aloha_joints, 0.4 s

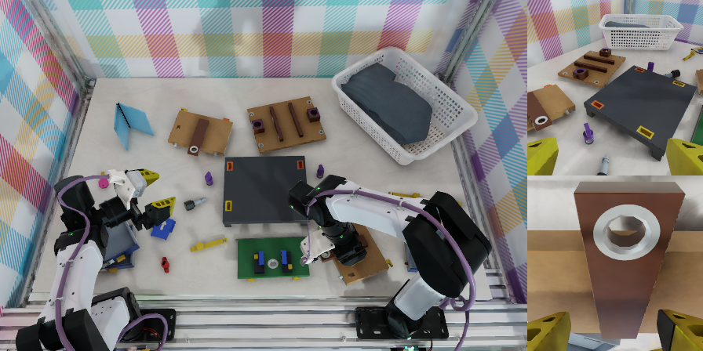R joints 45 92 54 -67 15 -65, 171 -200 59, -1 -38 -93, 93 34 -15, 55. L joints 17 55 23 -1 68 31, 259 224 188, 58 -78 -21, -80 -60 1, 70. Camera -159 -6 967, 50 1 -87, -1 -100 -1
[0.304, 0.953, 0.400, -0.021, 1.179, 0.541, 0.75, 0.780, 1.613, 0.940, -1.173, 0.268, -1.127, 0.59]

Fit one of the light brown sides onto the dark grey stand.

[0.304, 0.953, 0.400, -0.023, 1.179, 0.541, 0.75, 0.765, 1.614, 0.905, -1.113, 0.271, -1.134, 0.59]
